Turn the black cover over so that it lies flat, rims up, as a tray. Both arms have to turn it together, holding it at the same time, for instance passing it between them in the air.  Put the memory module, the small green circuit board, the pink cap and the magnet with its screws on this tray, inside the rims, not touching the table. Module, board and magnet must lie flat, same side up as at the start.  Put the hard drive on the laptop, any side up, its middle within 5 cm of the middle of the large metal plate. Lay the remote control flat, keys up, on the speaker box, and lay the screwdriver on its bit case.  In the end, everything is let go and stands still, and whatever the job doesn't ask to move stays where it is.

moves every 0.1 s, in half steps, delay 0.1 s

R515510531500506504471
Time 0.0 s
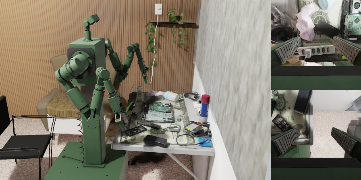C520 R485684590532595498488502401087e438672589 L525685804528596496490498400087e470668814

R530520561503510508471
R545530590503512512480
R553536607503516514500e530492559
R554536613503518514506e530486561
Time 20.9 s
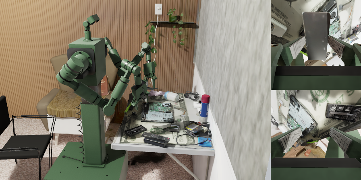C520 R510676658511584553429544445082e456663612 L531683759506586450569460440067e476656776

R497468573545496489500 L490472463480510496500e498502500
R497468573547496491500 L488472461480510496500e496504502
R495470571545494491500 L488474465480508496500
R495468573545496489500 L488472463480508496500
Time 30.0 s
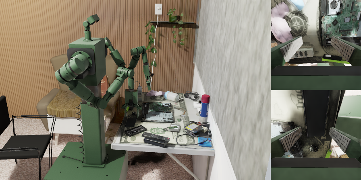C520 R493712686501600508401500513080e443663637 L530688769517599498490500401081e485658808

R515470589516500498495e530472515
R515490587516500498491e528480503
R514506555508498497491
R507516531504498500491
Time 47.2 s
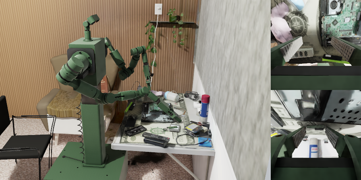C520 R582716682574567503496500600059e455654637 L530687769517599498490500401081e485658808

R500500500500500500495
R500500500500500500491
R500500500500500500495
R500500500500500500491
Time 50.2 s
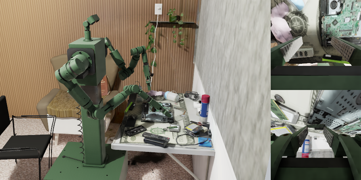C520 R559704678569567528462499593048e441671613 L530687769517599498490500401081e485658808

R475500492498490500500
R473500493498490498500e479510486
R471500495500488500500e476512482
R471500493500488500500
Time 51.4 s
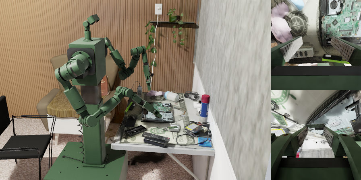C520 R541703674558567546438500579048e431676597 L530687769517599498490500401081e485658808

R471500493500486500500
R471500491500488500500e482504486
R471500491498488500500e483504488
R471500495500488498500
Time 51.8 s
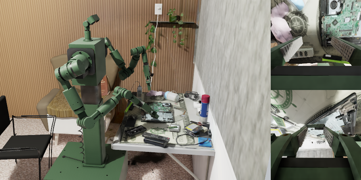C520 R534704672553567552431500572048e428676592 L530687769517599498490500401081e485658808

R471500493500488498500
R469500491500486500500
R469500491500486500500
R469500491498488500500
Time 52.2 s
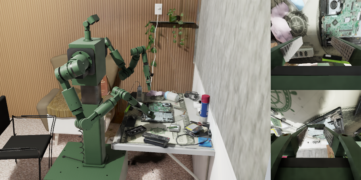C520 R528703672549567556424500566048e426676587 L530687769517599498490500401081e485658808

R469500493500488500500
R469500493500486500500
R469500491500486500500
R471498491500488498500
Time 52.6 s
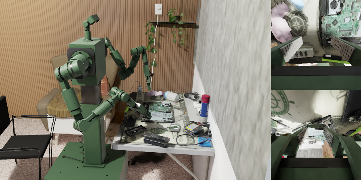C520 R521704670543567561418500558048e424675582 L530687769517599498490500401081e485658808

R469500491500488500500e487498487
R469500491500486500500
R471500493500486498500
R469500491500486500500
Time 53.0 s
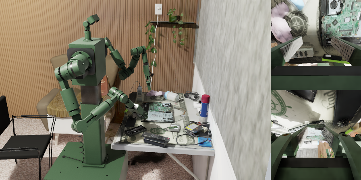C520 R513703668536567565412500548048e421674577 L530687769517599498490500401081e485658808

R469500491500486500500
R469500491500488500500
R469500493498488500500
R469502493498486500500
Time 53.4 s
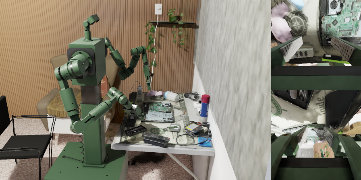C520 R506704667528567569408499539048e420672573 L530687769517599498490500401081e485658808

R469502491500486498500
R471504491500488498500e485500493
R469506493500488500500e490500497
R469506495500486500500
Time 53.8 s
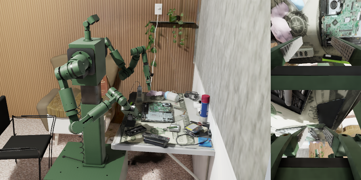C520 R499704665522567571404500529048e418671570 L530687769517599498490500401081e485658808

R471508491500486500500
R471508491500488500500
R469508493500488500500
R473520493500488500500
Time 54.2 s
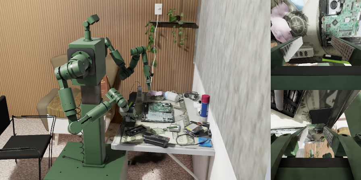C520 R492706664514567573402500519048e416670567 L530687769517599498490500401081e485658808

R479534494500490500500
R488522497
R496506498
hold
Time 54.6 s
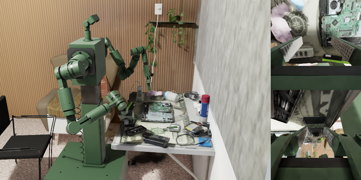C520 R489710663510567574401499514048e415670566 L530687769517599498490500401081e485658808

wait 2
R502510500
R502522500
R500514500500500500514
R498502500500500500513
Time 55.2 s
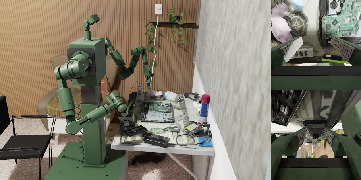C520 R489713663510567574401500514049e414670567 L530687769517599498490500401081e485658808

R500500500500500500511
hold
hold
hold
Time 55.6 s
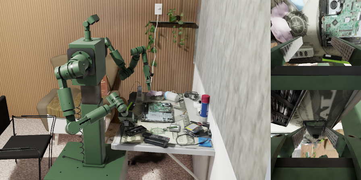C520 R489713663510567574401500514059e415670567 L530687769517599498490500401081e485658808

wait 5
R520478498496508502495
R542454494492518505495
R583464490487534511495
R617482484481548516491
R627490485479552516491
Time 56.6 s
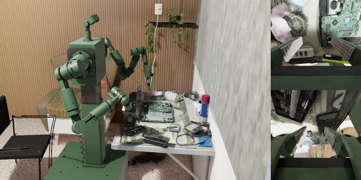C520 R502707660519574565406494534053e425670571 L530687769517599498490500401081e485658808

R627496487480552518491e600492578
R623494488482552518500e601482588
R626494489479552516500
R625496487479552516500
